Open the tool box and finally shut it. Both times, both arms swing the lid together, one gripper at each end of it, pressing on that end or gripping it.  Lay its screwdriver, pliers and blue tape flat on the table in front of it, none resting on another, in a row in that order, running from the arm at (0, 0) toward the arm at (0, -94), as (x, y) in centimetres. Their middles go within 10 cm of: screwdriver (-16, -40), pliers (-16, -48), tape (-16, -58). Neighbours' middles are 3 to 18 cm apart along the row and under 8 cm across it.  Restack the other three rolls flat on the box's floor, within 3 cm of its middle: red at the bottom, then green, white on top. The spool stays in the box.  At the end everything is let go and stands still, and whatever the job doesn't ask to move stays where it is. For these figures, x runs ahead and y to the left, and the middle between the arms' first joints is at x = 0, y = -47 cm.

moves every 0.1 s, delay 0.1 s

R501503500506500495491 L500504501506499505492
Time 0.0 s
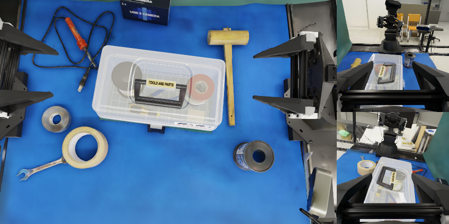C579 R544596284400504502501482598067 L459590284600497498498496400066

R501506500512500491491 L499507502513499509492
R502507501515499489487 L499508503515499512487
R502503500514498490491 L498507504515499512491
R502505500513497488487 L498510507515500513487
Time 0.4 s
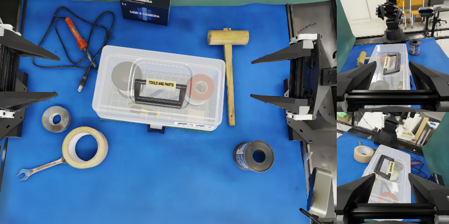C579 R545601284402517502497468595054 L458595284599511498497512401053

R502507500513496487490 L498512509515500514491
R503510501512495486486 L497515510514502516487
R503513502511493486491 L497517510512503516491
R502515503508492487487 L497519510508504516487
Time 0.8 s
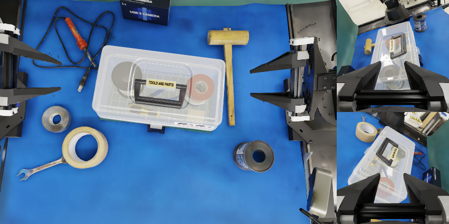C579 R547607284406535501483453587037 L457602286595530501490533406037

R502516503504493487491 L498519509505504516491
R502516501499493488486 L499520508502505516487
R502516500499492489490 L499520507502507515491
R501515500498492491487 L499520508500507514487
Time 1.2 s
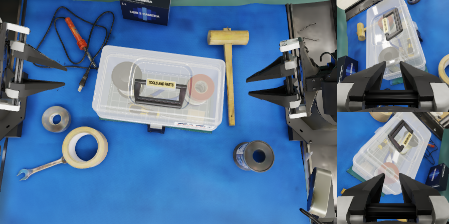C579 R549617285415552495465450579021 L455612289586551498475540412021

R500516500497492491491 L499519508498507512491
R500516500495492493491 L500518506495509511492
R499516501493492494495 L500518506493509510500
R499516501491493495494 L501518506489509507494
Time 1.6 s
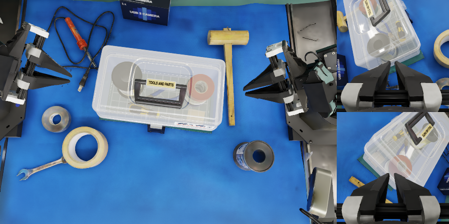C579 R550625285424563485450457575005 L454622291575565488457534417005

R499517500489493496500 L502519506487508505500
R498517500487494498500 L503519506483507503500
R498519500486495498500 L504518505481507501500
R498517499485496499500 L505516504480506498500
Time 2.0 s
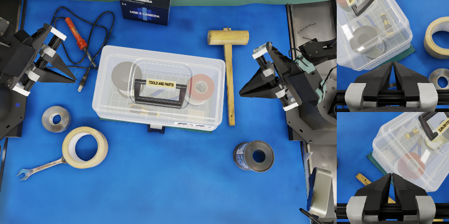C579 R550633285430565471440468574000 L453632293566569470444518419000

R499515498486497500500 L506512503481505496500
R499509498488498501500 L506507503484503496500
R498507498490499502500 L506504502485501495500
R498505498491500503500 L506503501486500493500
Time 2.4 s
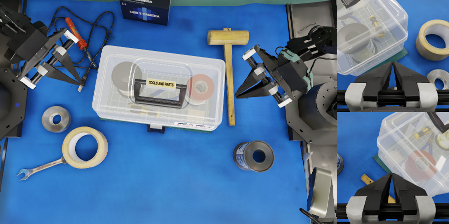C579 R550639286432561459437480575000 L454638293564560452438503422000

R498504498492500503500 L506501502487500493500
R498503498493500503500 L505500502489500494500
R498502497493500503500 L505500502489499492500
R498502497492500503500 L506500501488499490500
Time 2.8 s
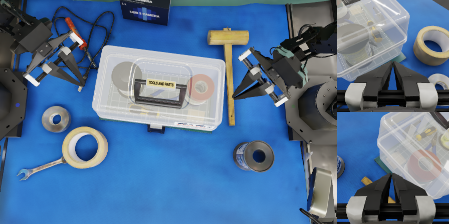C579 R549642285431556454436485576000 L455641294566549443436496423000

R498502498492500503500 L506499502487498490500
R499499499495500503500 L504497502491498493500
R499497499497500503500 L503495502495498496500
R499495498 L502494501498498497500
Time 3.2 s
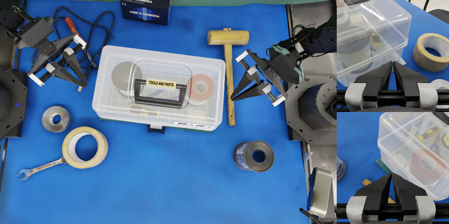C579 R549643285431552450436489576000 L456642294569537438436492424000

R500495498 L502494501
R500495499 L501494501
R500495499 L501494501
R500496499 L500495501
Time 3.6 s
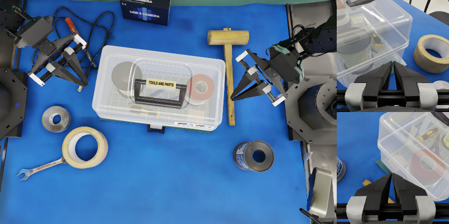C579 R549643285431551449436489576000 L456642294570535438437492423000

R500497499 L500496500
L500498500
hold
hold
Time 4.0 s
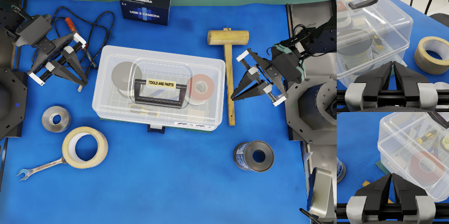C579 R549642285430550449436488576000 L456641294571534439437492423000

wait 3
R494501496 L507500497
R488502492 L513501494
R489502491 L511502493
R488502492 L511502492
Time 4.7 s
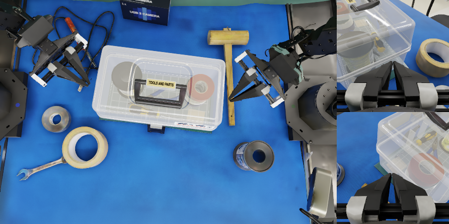C579 R547642284429550450438489577000 L458641294572534440438493422000

R487501495 L513502494
R485500496 L514502494
R488499497 L511503495
R490498500501500501500 L509502498
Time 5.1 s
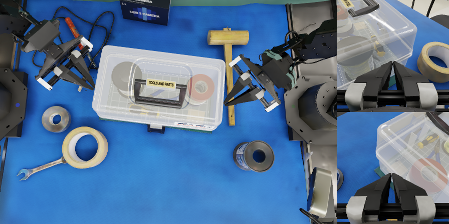C579 R544643282430550449437490577000 L461641292572534440438494422000

R490496504501501502500 L507501500
R490495505 L507499501500500500500
R489494505501501502500 L508499501
R491495504 L508499501500500499500
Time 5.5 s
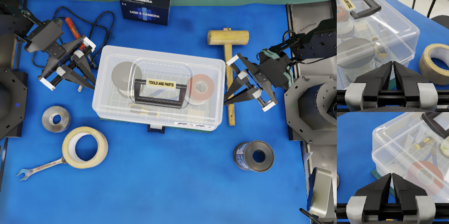C579 R542642282429549450438489578000 L463640292572534440438493422000

R491495504 L508499500
R491495504 L507499501
R491495504 L507499501
R491495504 L507499501
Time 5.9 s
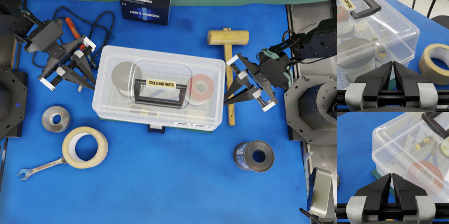C579 R542642282429550450438489578000 L463640291572534440438493422000

R491495504 L507499501
R491495504 L507499501
R491495504 L507499501
R491495504 L507499501
R492490506501503502500 L506494502500498499500
R492484508501504503500 L505489504500497499500
R492479508501505504500 L506483505500496498500
R492477509501505504500 L507481506500496498500
R492477510501506503500 L507481506500496497500
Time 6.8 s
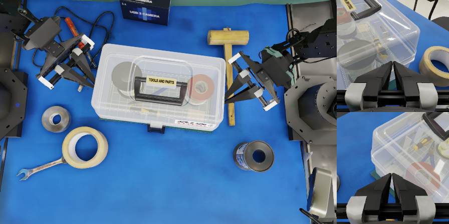C579 R542640282428550452439488579000 L463638292573534441439493421000

R492476510501506503500 L507480507500496497500
R493475512501506504500 L506479507500496497500
R493475513501505504500 L506478509500496497500
R493475516501506504500 L506478511500496497500
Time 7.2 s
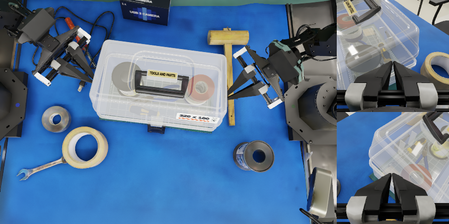C579 R542634284425549456444488582000 L464633294577533445444494418000

R494476517500506503500 L507479513499496498500
R495476520500506503500 L507479516500496498500
R496476523501506503500 L507479518500495497500
R496477525501507503500 L507480521500495497500
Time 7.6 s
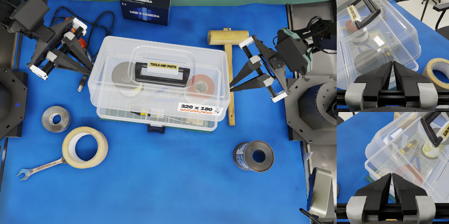C579 R543628288422548460449488585000 L464627298580531448448493415000

R496479526501507503500 L507481523500495498500
R497482528501507502500 L508483526500494498500
R497483530500507502500 L508486527500494498500
R497485532500508502500 L508488528499494498500
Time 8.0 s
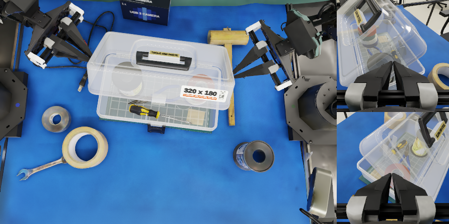C579 R543624295419547465455488589000 L465622304583530453453492412000

R497487533500508502500 L508490529499494498500
R497489533500508502500 L509492530499494498500
R497491534500508502500 L509495530499494498500
R497494534500508502500 L509498531499494498500
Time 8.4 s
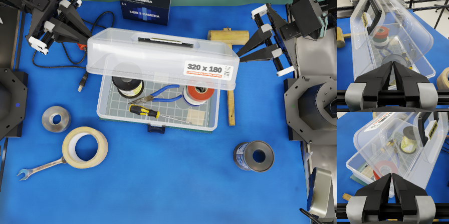C579 R544621304416545471462489592000 L466619313587528459459493409000

R497495534500507502500 L510500530499494498500
R497498532501507502500 L510502528499495498500
R497500531501507503500 L510505527500495498500
R497503528501506503500 L510507525500496498500
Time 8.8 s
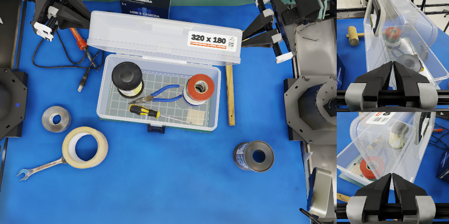C579 R545622314413545478470489595000 L467620323590525465466492406000

R496504526501506502500 L510507523500496498500
R496504523501505502500 L511508520500497498500
R496506521501505502500 L511509518500497499500
R496506520501504502500 L511510516500497499500
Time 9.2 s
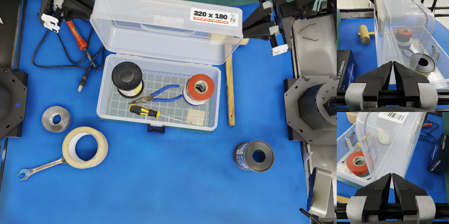C579 R546625322411543484477489597000 L468623332593523471472492404000

R495507519501504502500 L511510514501498499500
R495507516501504502500 L511510511500499498500
R495506514501503502500 L511510509500499498500
R494503509 L510506504
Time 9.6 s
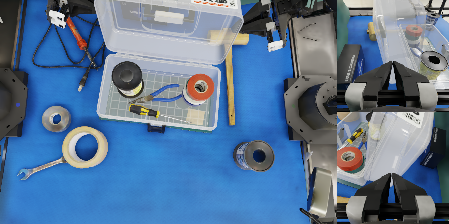C579 R547629327410543488482489598000 L469626337594523475476492403000

R494502507500501502500 L510504502501501499500
R494502507501501501500 L511504502501501499500
R494502508501502501500 L511505502
R493500505 L510502500
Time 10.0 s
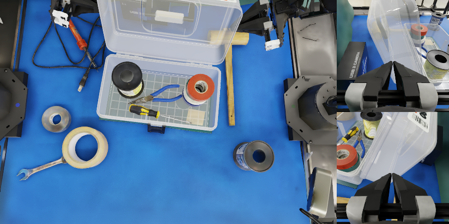C579 R547631330410542491486490598000 L469629340595522478479491403000

R493500505 L510502499501501499500
R493501505501501502500 L510503500
R493502506 L511504500501501498500
R493500504 L511503499
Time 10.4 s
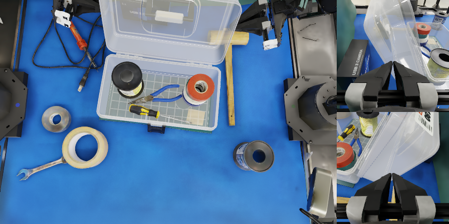C579 R547633331410543493488490599000 L470631342596522480481491402000

R494498502 L511500497
R493496501 L511498495
R493495500 L511497495
R493495500 L511497495
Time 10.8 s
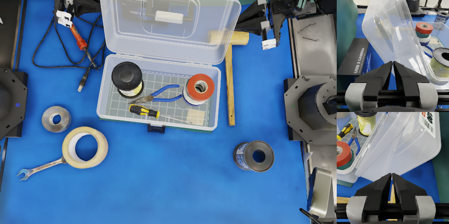C579 R547634332410542494488490599000 L470632343596521481482491402000

R493495500 L511497495
R493495500 L511497495501503499500
R493495500 L511497495
R494495500 L511497495
R498498500501500501500 L504499497501501499500
R503500500500500500500 L498500500500500500500
R512500500 L489500501
R521500499 L480499502
R517499501 L476499496500502508514
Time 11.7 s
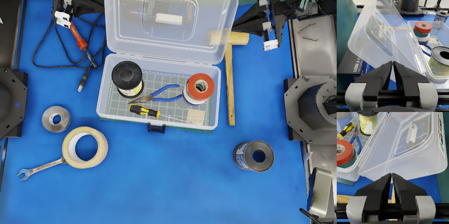C579 R548635332410542493488490599000 L469632343596521480482491402000

R508499500 L477497488501504515507
R501499498 L485495474502505517505
R500498499 L491495465502505516500
R499498499 L495496462502505514500
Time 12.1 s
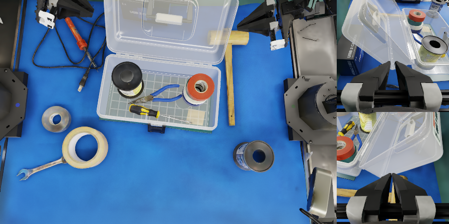C579 R553635332410542494489491599000 L461632339592533477481488403007

L501497458502506514500
L503497457501506515500
L503497463502505514500
L507498464502505515506
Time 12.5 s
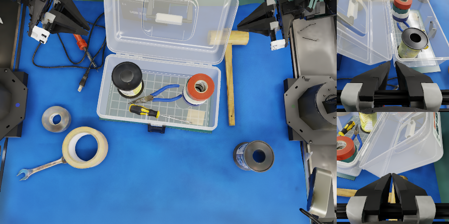C579 R553634332410542494489490599000 L459630324582551472478484404007

L511499463502505517506
L512499470502505514500
L518499473503506513500
L524498476503505514500
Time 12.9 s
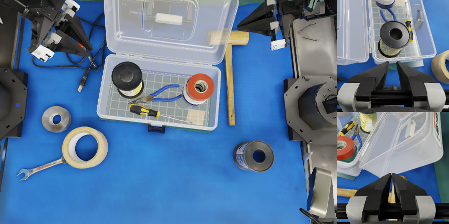C579 R553634332410542494489490599000 L462631311568566468476478405012

L524497478504505512500
L528498478503506512507
L533500480503505513507
L536501480503505513500
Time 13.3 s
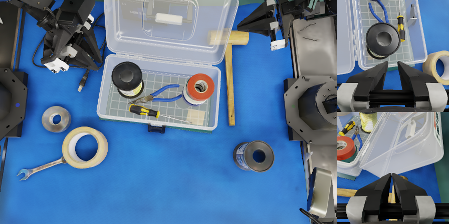C579 R553634332410542494488490599000 L468631302554577465476474406017

L538502480503505512500
L540502482503505512500
L541502483502505512500
L542503482502506513507
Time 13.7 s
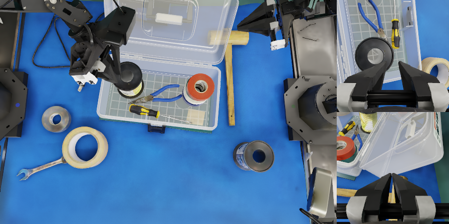C579 R553634332410542494488490599000 L480633295538585464477471407019

L543504482502506514507
L539503482502506512500
L535511482502506513500
L531518482502506515500
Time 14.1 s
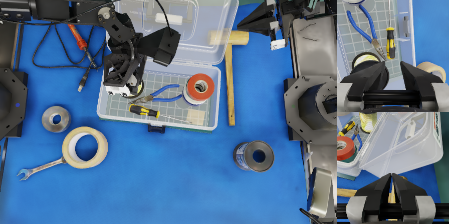C579 R553634332410542494488490599000 L490635290520590463478467408025

L524514486502505511500
L517515489502504508507
L512516492502503506507
L509517493502503506500
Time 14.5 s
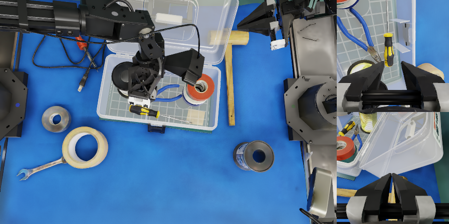C579 R553634332410542494488490599000 L496644285501593463479464409030

L509514493501503505500
L509511493501503503500
L509505495
L508503495
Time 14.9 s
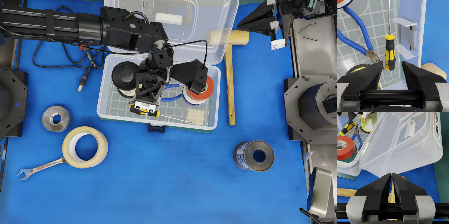C579 R553634332410542494488490599000 L497650284492592463480462410032

L508502495
L508504495
L507505495502501498500
L506506495
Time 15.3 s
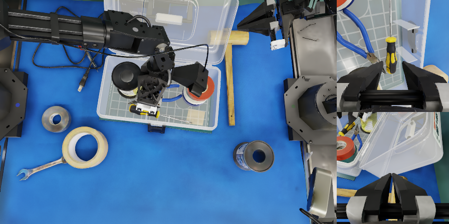C579 R553634332410542494488490599000 L497652283491593463480462410032

L505505495
L506502495
L505500496
L505499497
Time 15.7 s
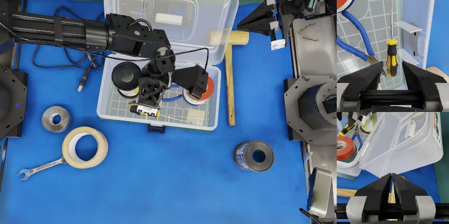C579 R553634332410542494488490599000 L497654283491593463480462410032

L505498496
L505499496
L505498497
L503498498
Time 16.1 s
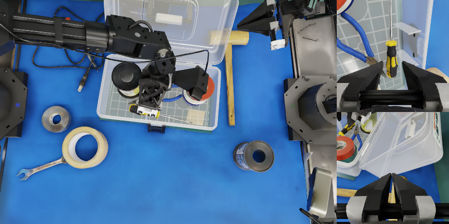C579 R553634332410542494488490599000 L498654282491593464479463409032

L503498499
L502498500
L502498501
L501498501
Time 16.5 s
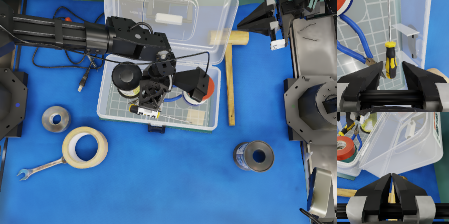C579 R553634332410542494488490599000 L498654282492593464479463409032

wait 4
L501505498
L502510495499499500500
L501515494
L499517494
L497517494
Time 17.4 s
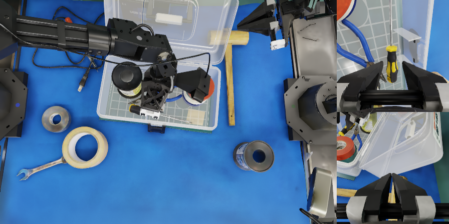C579 R553634332410542494488490599000 L500656282494593464479464409032

L496514496
L496512496
L495512495
L495513495
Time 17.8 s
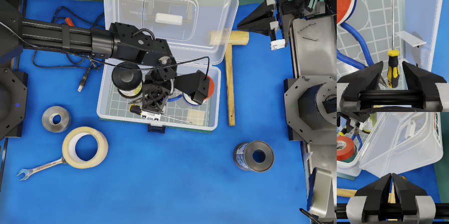C579 R553634332410542494488490599000 L500659281494593464480464409032

L495514495
L495513496
L495509497
L495507497
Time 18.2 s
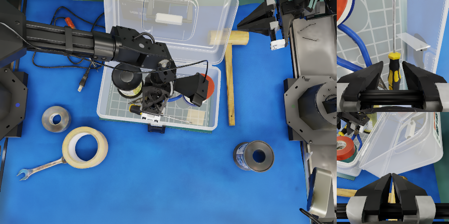C579 R553634332410542494488490599000 L500661280494593464480464409032

L495506497
L495506497
L495506497
L496504497
